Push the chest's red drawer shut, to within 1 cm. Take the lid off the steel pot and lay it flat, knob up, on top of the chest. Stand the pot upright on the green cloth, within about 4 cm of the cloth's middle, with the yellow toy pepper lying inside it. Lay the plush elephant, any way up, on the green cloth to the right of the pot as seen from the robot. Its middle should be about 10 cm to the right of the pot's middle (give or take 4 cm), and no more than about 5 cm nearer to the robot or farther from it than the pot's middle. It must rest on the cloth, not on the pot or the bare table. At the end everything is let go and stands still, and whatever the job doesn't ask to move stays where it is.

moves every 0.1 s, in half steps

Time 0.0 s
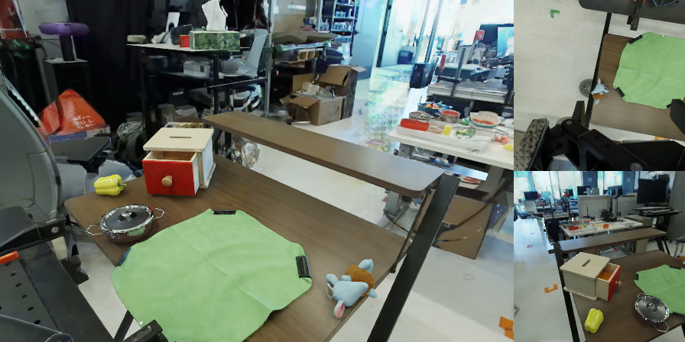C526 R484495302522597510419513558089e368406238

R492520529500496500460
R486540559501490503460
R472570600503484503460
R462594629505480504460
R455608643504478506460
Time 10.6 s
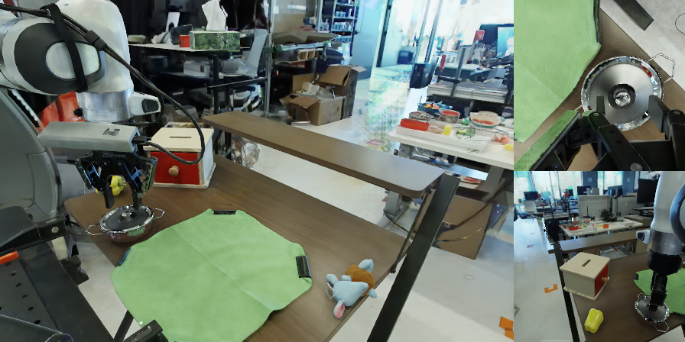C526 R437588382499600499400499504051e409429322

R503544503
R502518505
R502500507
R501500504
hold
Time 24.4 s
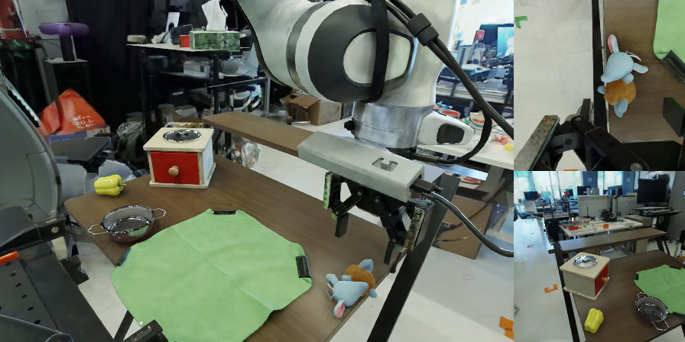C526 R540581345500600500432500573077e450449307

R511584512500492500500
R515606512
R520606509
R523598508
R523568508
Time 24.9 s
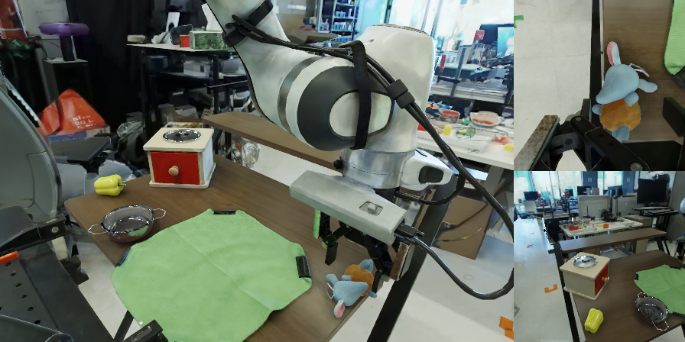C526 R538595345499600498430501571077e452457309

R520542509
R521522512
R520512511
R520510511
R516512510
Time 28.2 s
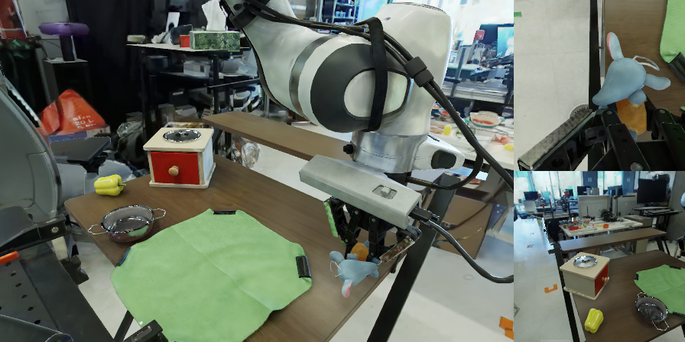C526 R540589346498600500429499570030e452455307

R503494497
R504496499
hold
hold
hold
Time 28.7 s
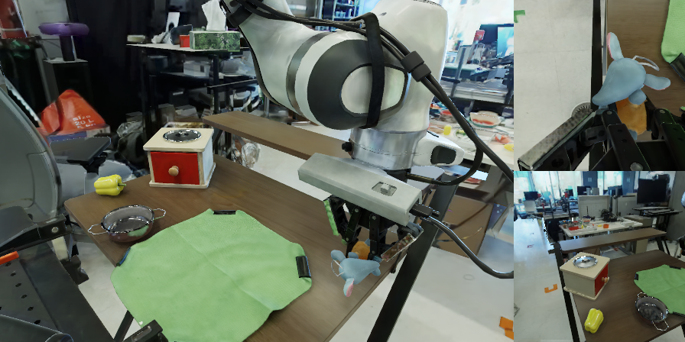C526 R540588346500600500429500570030e452454307

hold
hold
hold
hold
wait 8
R465500503
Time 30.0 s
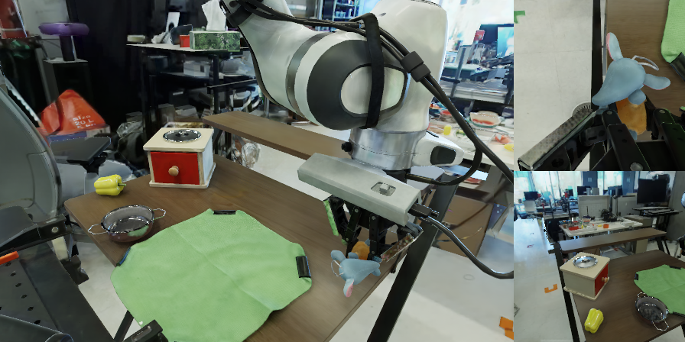C526 R540588346500600500429500570030e452454307

R430498501
R375492501
R331482499
R303470496
R289462491
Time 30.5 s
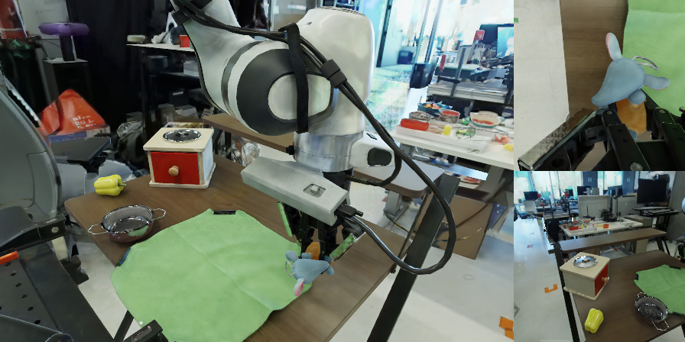C526 R524590348502600499429502570030e445446310

R331490488
R376524487
R430542482503504503490
R468552483
R490542486
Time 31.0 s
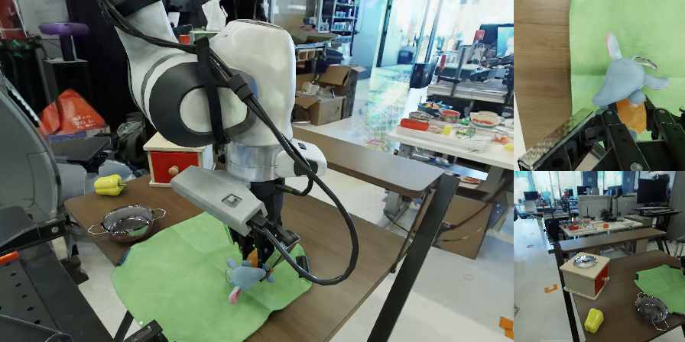C526 R501594348501600498428502570029e438439312

R496530492
R499520497
R501512503
R501508504504502501530
R501506504504502501530
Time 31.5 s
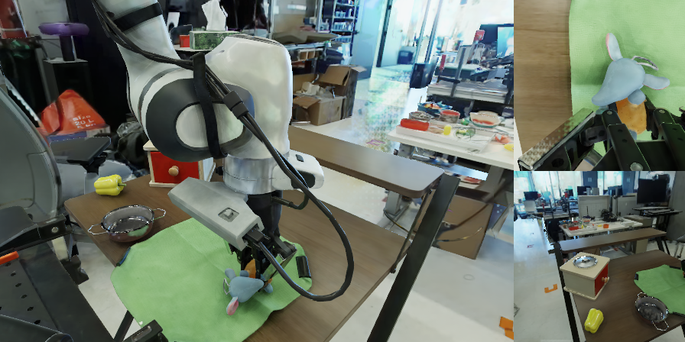C526 R500597346501600498429502570034e440441313

R501506503504502501530
R501506503504502501522
R501506503504502501512
R501504503
R502504501
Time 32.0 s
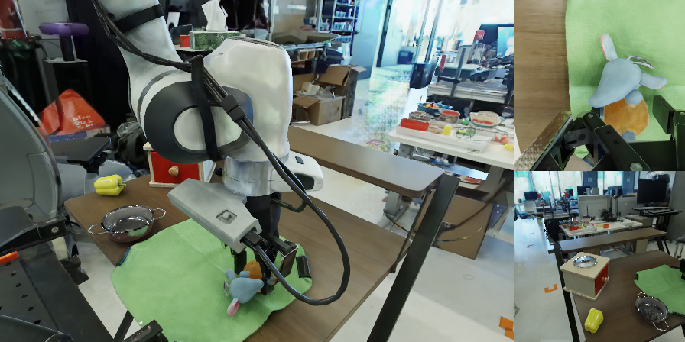C526 R500598346501600499430501571059e440441312

hold
hold
hold
hold
hold
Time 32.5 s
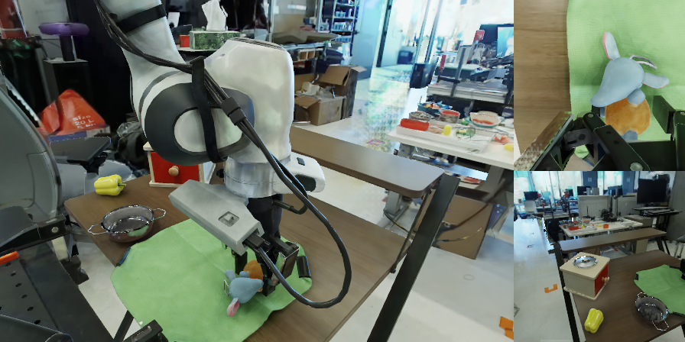C526 R500598346500600500429500571059e440441312

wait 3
R497464497
R493430496
R488378498
R475334498
R432326513496502505477
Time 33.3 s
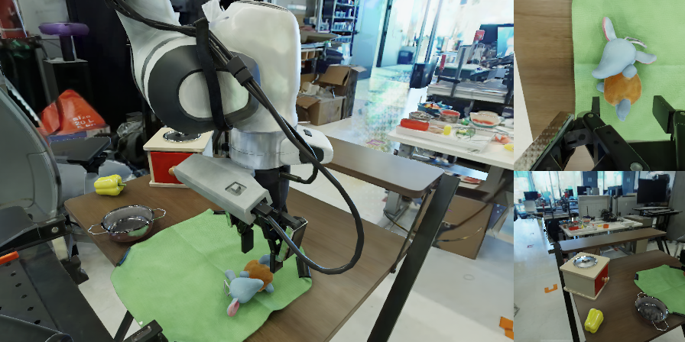C526 R502586350502600502429500570058e436435310

R391334528496502505477
R354392549494504504480
R335446562494506504491
R329494566493508502500
R334520564493508502500
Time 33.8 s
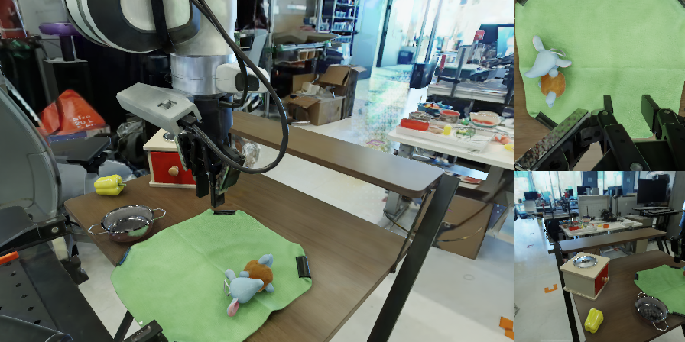C526 R482570363499600503429498571036e421422308

R344530565494508498500
R352532567495508496500
R357534571495508496500
R358536574497508497500
R365536574497508497500
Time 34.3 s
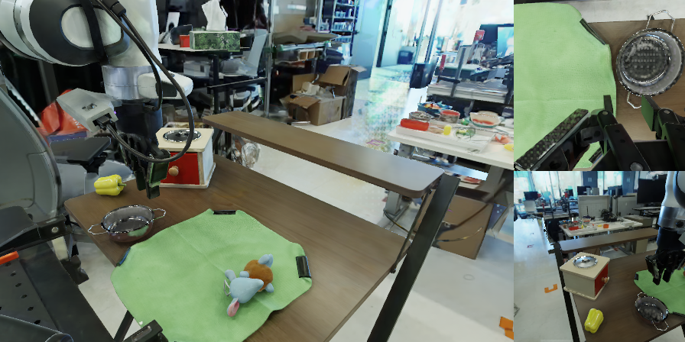C526 R451576379498600501431498572036e410423316

R372536577498508495500
R400530563498506495500
R426524551498506495500
R463516527498506495500
R492508512499506497500
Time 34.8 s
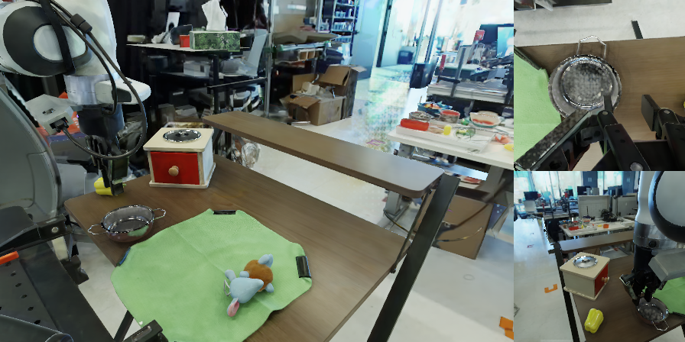C526 R429582391499600501432499573036e401428323

R508502501499504497500
R511498498
R508498496
R505498498
R503498497
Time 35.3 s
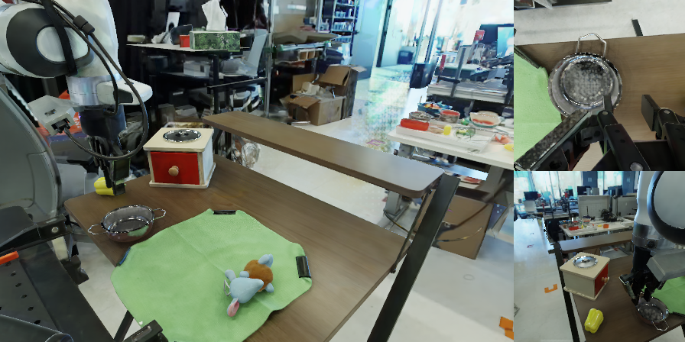C526 R430582391499600501433499574036e401428323

hold
hold
hold
hold
R503522503498508499500
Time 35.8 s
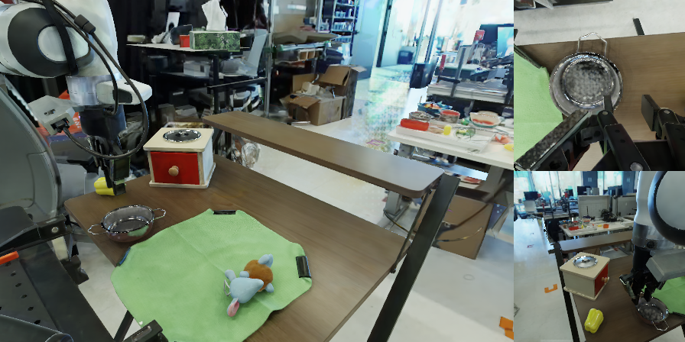C526 R430582391500600500434500575036e401429324

R506546508498516499500
R505570510500514500500
R507590511500510500500
R503588510
R497580509
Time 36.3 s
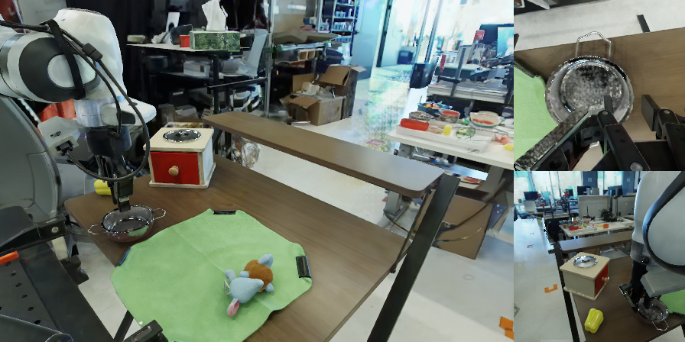C526 R432591391501600499438502578036e402435328

R495552509
R493530508
R492512510
R490502509
R490502509503502503464
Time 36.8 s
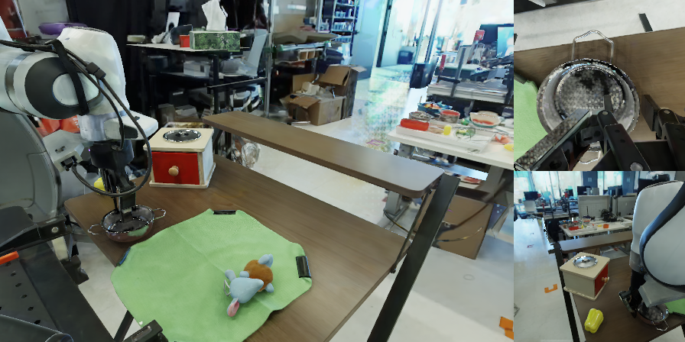C526 R432598391501600499438502578036e403440331

R491502508503502503464
R490502505503502503467
R492502504501502503477
R496502501502500501487
R498502499500498500492
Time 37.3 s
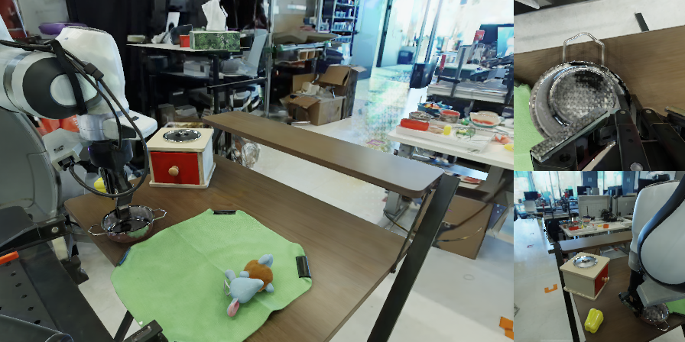C526 R431597392500600500440500580008e403440331

R498504499500498500492
R498504499500498500492
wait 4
R498476495
R496450492
R498432495
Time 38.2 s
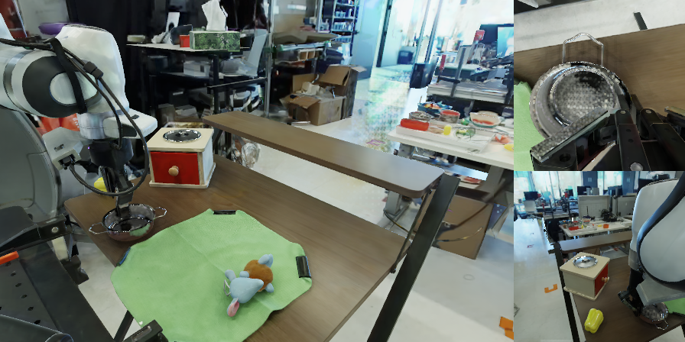C526 R431596393500600501440499580008e403439331

R498418495
R496430488
R496446480
R498464476494498500493
R498476474494498500493
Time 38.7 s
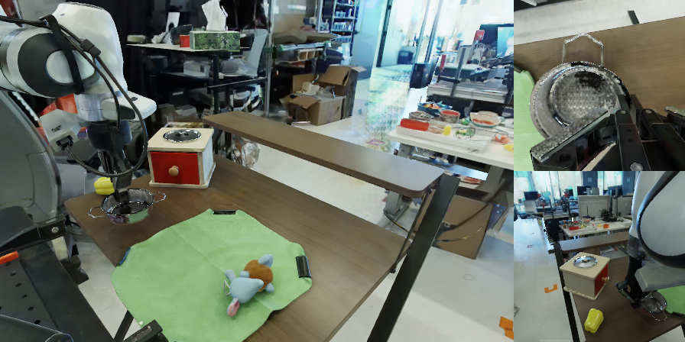C526 R431589395500600503440498580008e402434327

R500480475494498500493
R500482477494498500493
R500480481
R499482489
R500488494
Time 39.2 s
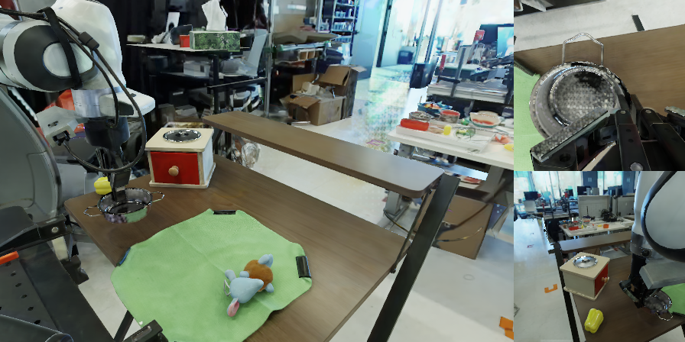C526 R431587392500600500439500579008e402432326

R501496498
hold
R502506501
R501506503
R501506503
R501504504
R501504504
R501504504
R501504504
R501504504
R501504504
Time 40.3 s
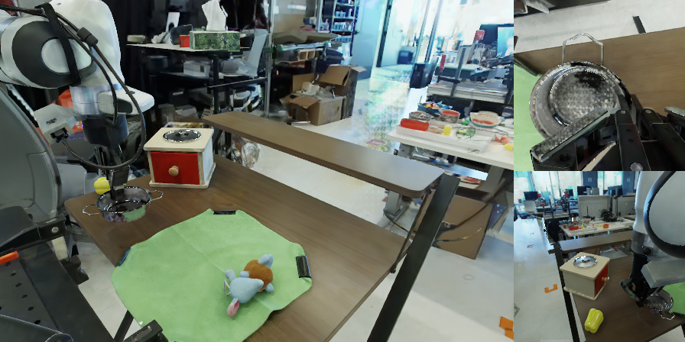C526 R431586391500600500439500579008e401431325

R501504504
R501504504
R502504505
R502502505
R502502505
R501500504
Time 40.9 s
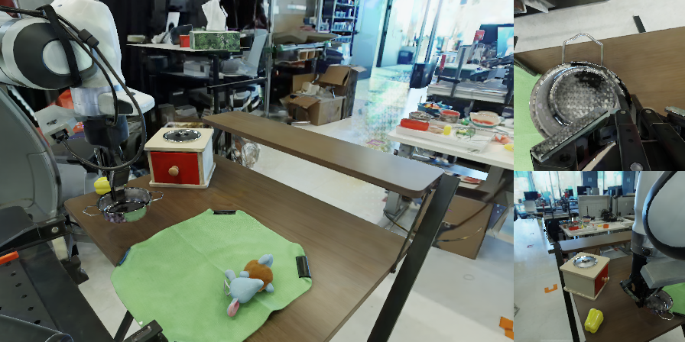C526 R431586392500600499439500579008e402432326

hold
hold
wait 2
R531504483
R564506467
R611510443
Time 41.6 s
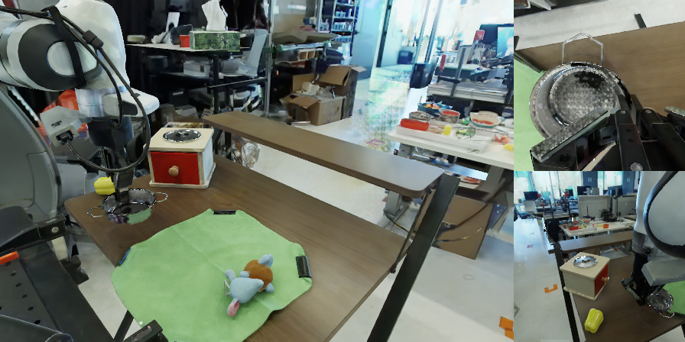C526 R435587390500600499440500580008e404432325

R644514425
R662514412
R662514410
R640512419502494501493
R618512435502494501493
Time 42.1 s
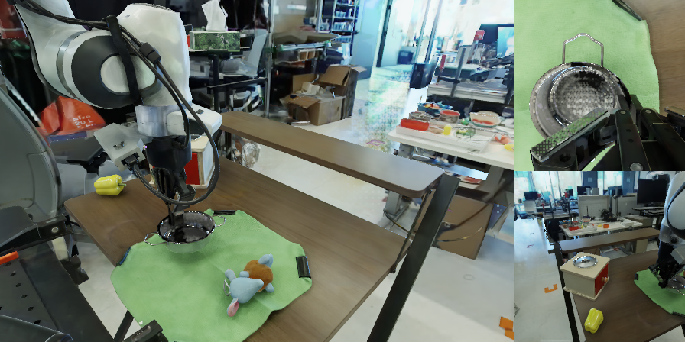C526 R463589375501600499441501581008e418434322

R571526467504494501493
R534540495504494501493
R504538508504492501493
R492532510502492501493
R493522508502494501493
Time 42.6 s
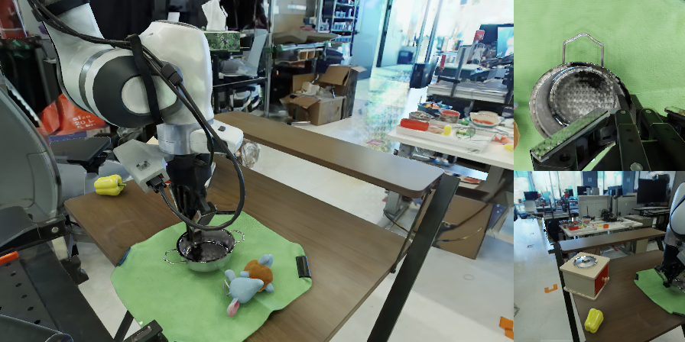C526 R472595370500600499440501580008e425438321

R498512506
R502506505
R503504503
R501504503502496501529
R502504501502496501529
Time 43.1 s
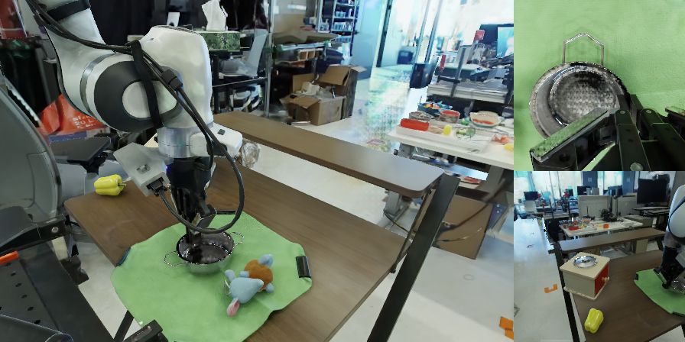C526 R472596371500600499440501580014e426439322

R502504501502496501527
R502504501502496501517
R502504501502496501508
hold
hold
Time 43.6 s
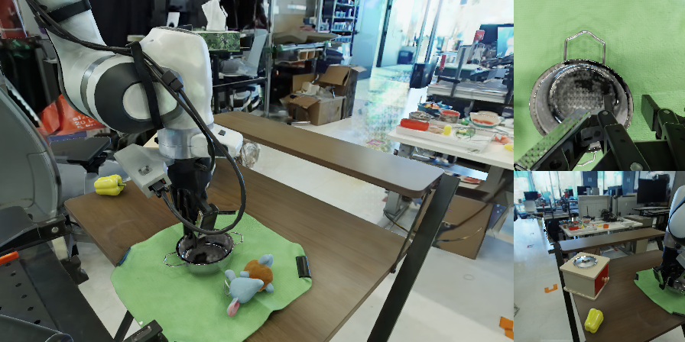C526 R472596371500600499439501579036e426439322

hold
hold
hold
hold
hold
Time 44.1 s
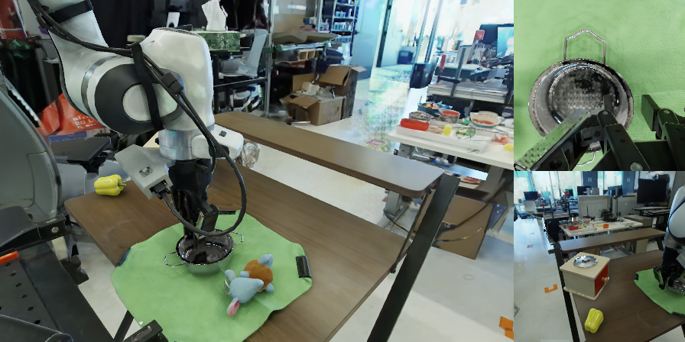C526 R472597371500600500439500579036e426439321

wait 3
R497466497
R494434494
R489382496
R481340493
R446328509497508501532
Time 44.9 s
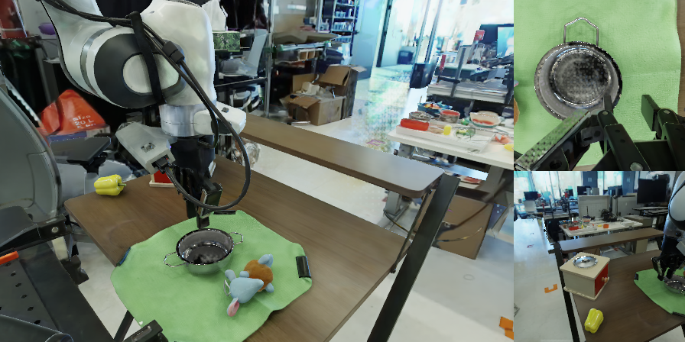C526 R474585374501600502439499579038e423433318

R416334524495516502532
R381386550493530502530
R365438568493540502520
R359488576491544501511
R367520579492544499500
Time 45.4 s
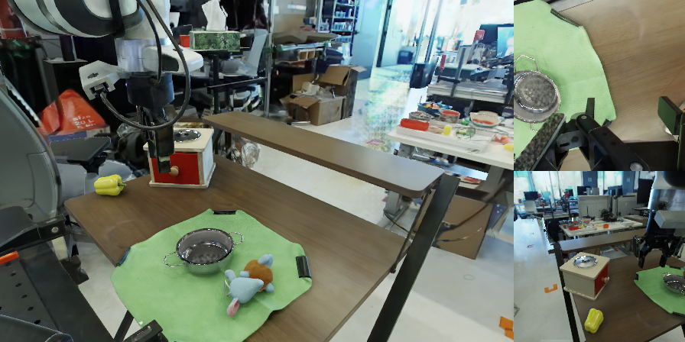C526 R452567390499600504454496589069e408423315

R378534585492546499500
R386540592492546499500
R388540597492546499500
R389540601492546497500
R392538600492546497500
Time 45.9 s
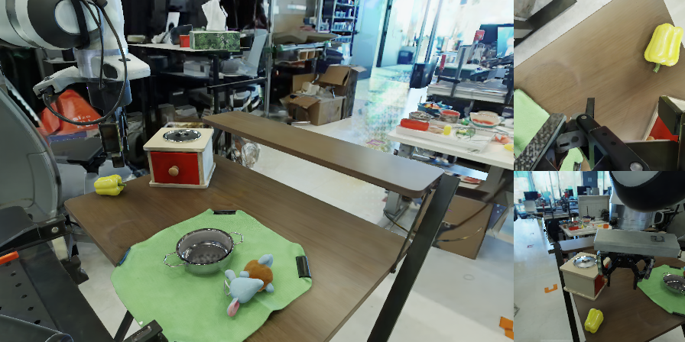C526 R426574408499600503478497598069e397430325

R395536597494544498500
R418532578494536498500
R439526559492530497500
R474516533492520497500
R495508515492514497500
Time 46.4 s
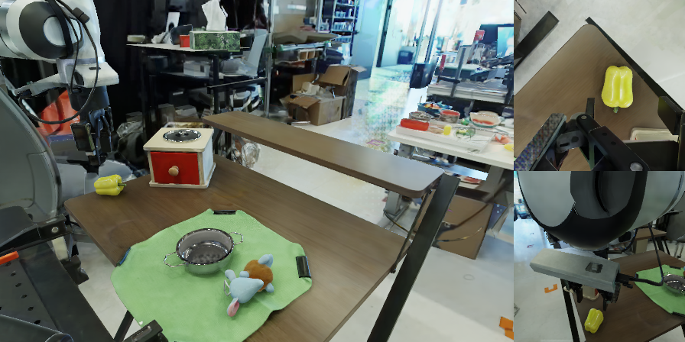C526 R411579421499600502494497600069e389438331

R508500503494510498500
R510496497494508498500
R506496494494508498500
R503496492494506498500
R500498494494504498500
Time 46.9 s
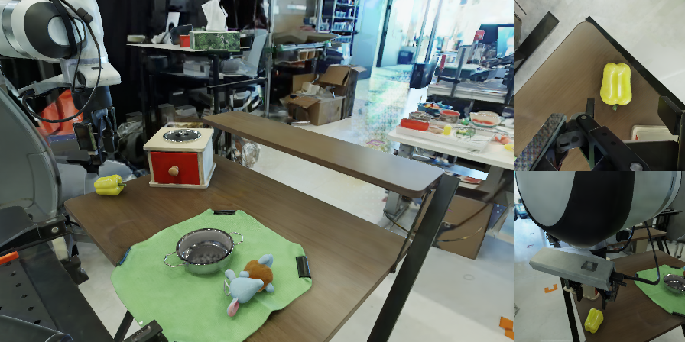C526 R412579422499600501498499600069e389440332

R499498496
hold
hold
hold
hold
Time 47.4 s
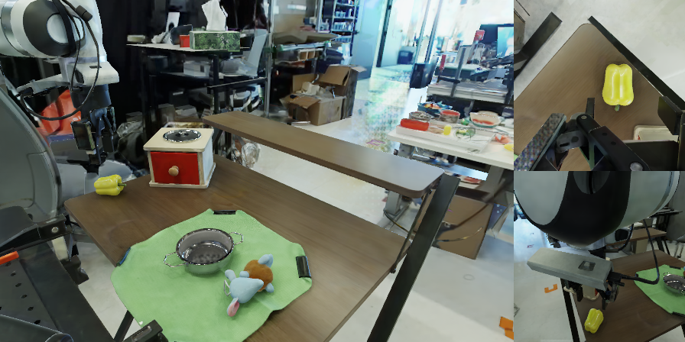C526 R411579421500600500499500600069e388440332

hold
hold
hold
hold
R502528505500504500500
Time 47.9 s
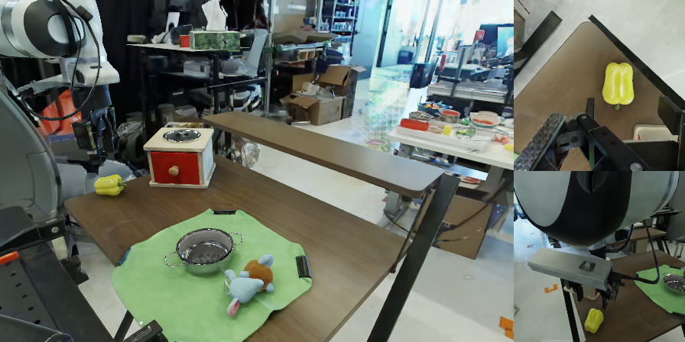C526 R412579421500600499499501600069e388441333

R504554508500508500500
R504582508502508501500
R505600510502506501500
R502598513504504501500
R497586514505504504500
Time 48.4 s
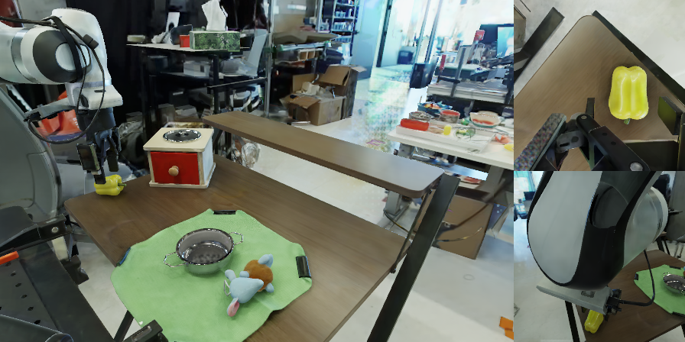C526 R413592420502600497501503600069e388448337

R495556513507502504500
R494528513507502504500
R494508513509502505500
R493498514509504505500
R492496512506504506460
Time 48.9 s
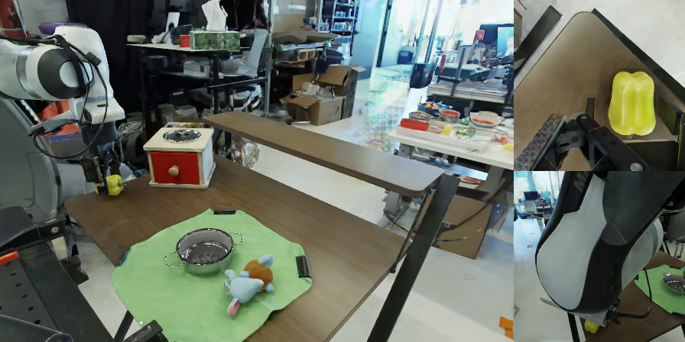C526 R413598420503600497501503600067e388453339

R493498508506502506460
R491498508506502506460
R494498504505502504460
R497498501503500503460
R497500497501498503462
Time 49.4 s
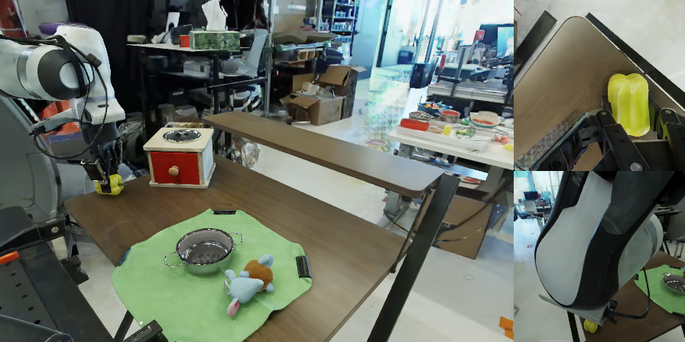C526 R413597422500600500503500600039e389453339

R498500495499498502462
R498500495500498500462
R498500495
R498500495
R498500493
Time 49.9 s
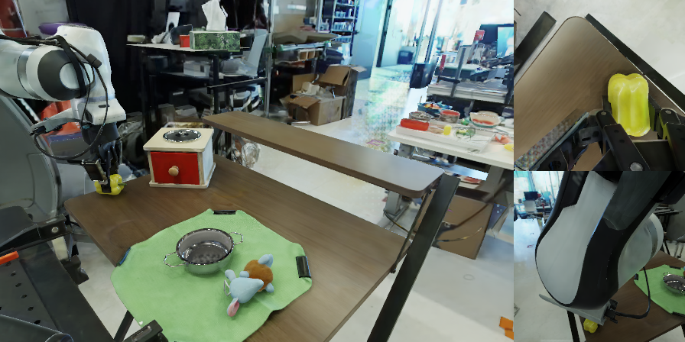C526 R412597422500600500503500600039e390453339

R498500493
R498500493
R498500495
R499500496
hold
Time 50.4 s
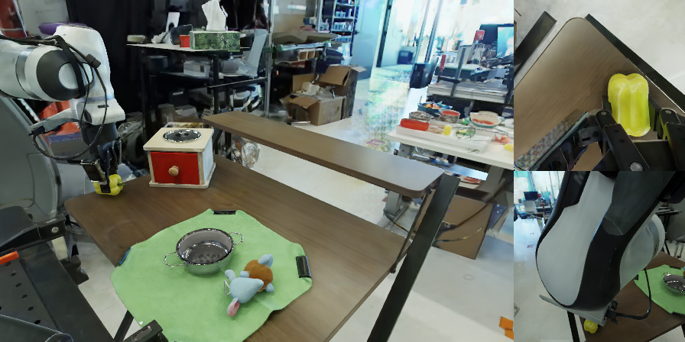C526 R412597422500600500502500600039e389453338

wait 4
R508466488
R516434478
R554424447
R591420421
R621436394
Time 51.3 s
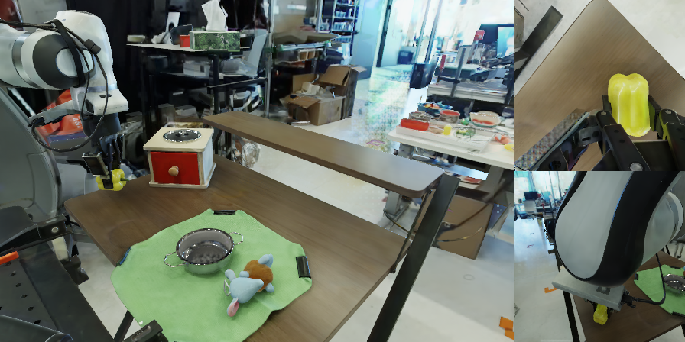C526 R417591416501600499502501600039e390446336

R636452382
R638466376
R635470377
R630472382
R626470387
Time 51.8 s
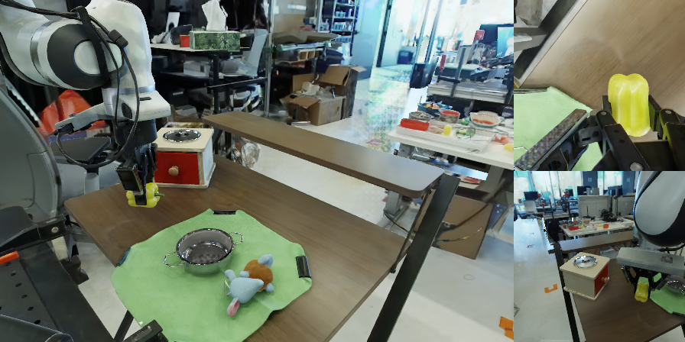C526 R447587389501600497503503600039e405435327

R624468391506498502490
R626468393506498502490
R626468399506498502490
R624470405506498500490
R601472429506498500490
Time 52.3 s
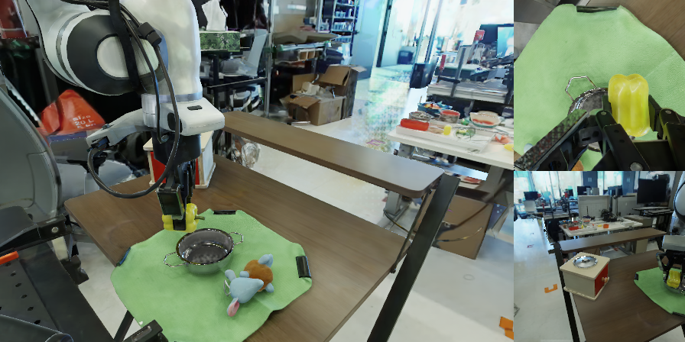C526 R470584366500600497503503600039e417429319

R581476450506500500490
R547480480507498498490
R524484504507498498490
R509488516505498498490
R505488521
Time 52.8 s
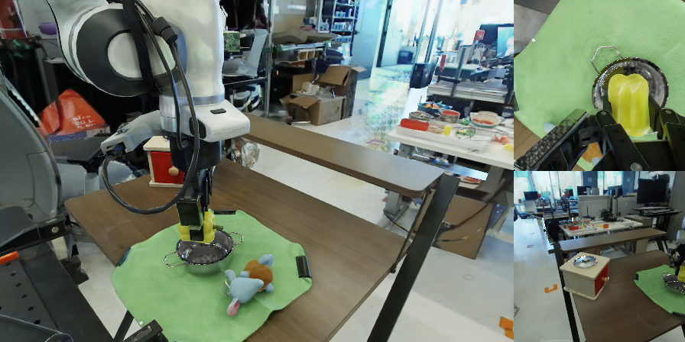C526 R477583359499600498502502600039e422428315

R510488520
R513488517
R512490515
R511492510
R508496507
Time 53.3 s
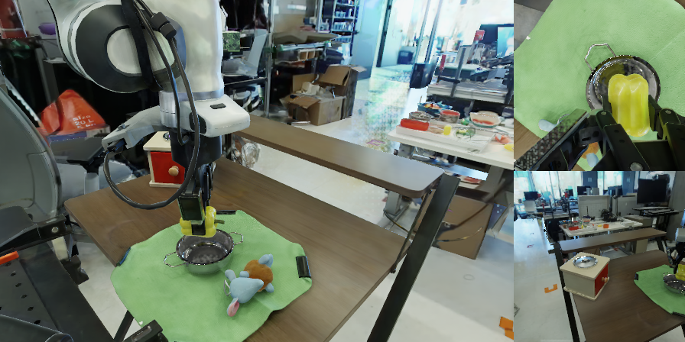C526 R478581361500600499502500600039e421427314

R507500504
R506502502
R504504501
R502504501
R500504500
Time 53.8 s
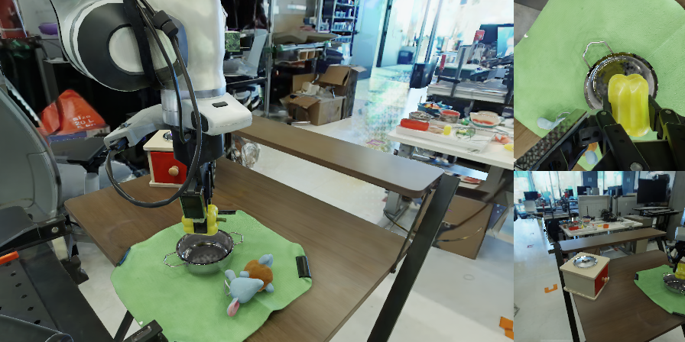C526 R478581361501600500502500600039e422427314

R500504500
R500504500
R500504500
R501504498
R501504498
R501504498
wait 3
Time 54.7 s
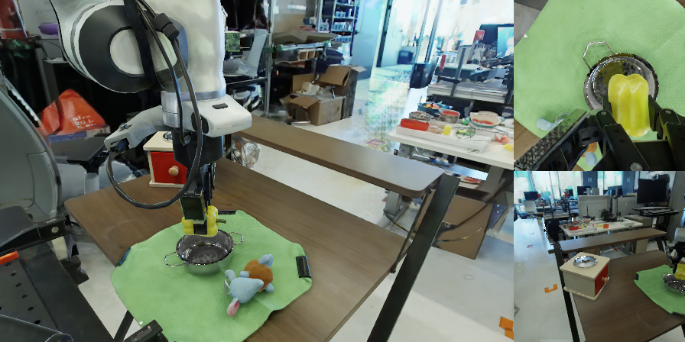C526 R478582361500600500502500600039e422428315

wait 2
R501520503
R504542506
R502558505
R504568506
R504568506
R506564506
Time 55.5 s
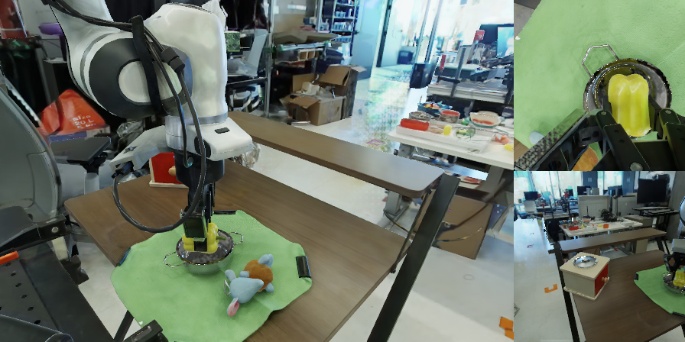C526 R478591361499600498502502600039e425434318

R504544506
R502524505
R502508507
R502500507
R502496507
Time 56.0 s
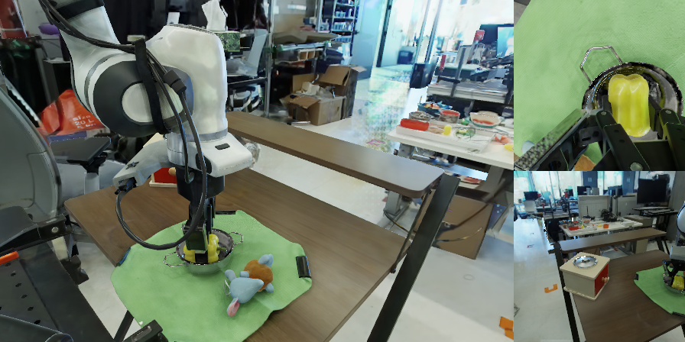C526 R478595361499600498502502600039e427437320

R502498507
R501498504504502499514
R499498502503500499511
R499500497502500501511
R499500497
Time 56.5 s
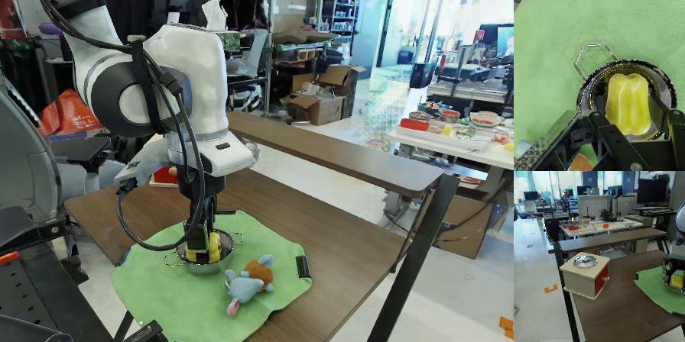C526 R479595362500600500502500600050e427437320

R498500495
R498500495
R497500497
R496498499
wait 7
R497468497
